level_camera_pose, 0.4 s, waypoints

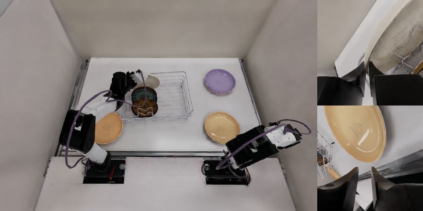R 413 841 296, -31 80 51, 45 60 -67, 23. L -159 764 621, 31 34 89, 62 64 -45, 4. Camera 940, 0 87 50, 100 0 0
R603710324469580551545560433023 L460691405531534589562564455004

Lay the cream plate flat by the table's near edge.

R604710323470581550546558433023 L460669405531524592562568461000
